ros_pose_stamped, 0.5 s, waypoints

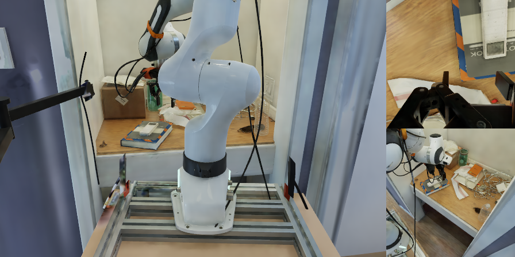R 522 168 143, 6 0 -100, 33 94 2, 67. Camera -694 19 506, 93 2 -36, 2 -100 0
pose: {position: {x: 0.5223, y: 0.1677, z: 0.1432}, orientation: {x: 0.167, y: 0.986, z: 0.003, w: 0.029}}
gripper: {position: 0.0667}

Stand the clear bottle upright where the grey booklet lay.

pose: {position: {x: 0.5149, y: 0.0114, z: 0.1933}, orientation: {x: 0.439, y: 0.893, z: -0.045, w: 0.083}}
gripper: {position: 0.0562}
